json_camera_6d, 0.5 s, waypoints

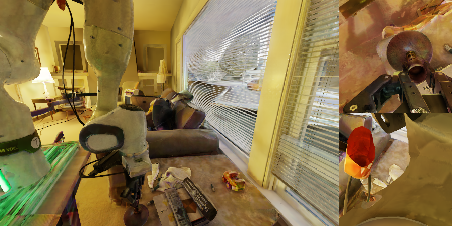R -123 312 498, -3 96 28, 25 -27 93, 28. Camera 579, 2 -96 -27
{"arm": {"position": [-0.123, 0.312, 0.498], "rotation": [-0.967, -0.103, 0.232, 0.251, -0.265, 0.931], "gripper": 0.028}}

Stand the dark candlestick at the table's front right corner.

{"arm": {"position": [-0.106, 0.361, 0.505], "rotation": [-0.968, -0.086, 0.237, 0.251, -0.254, 0.934], "gripper": 0.000}}
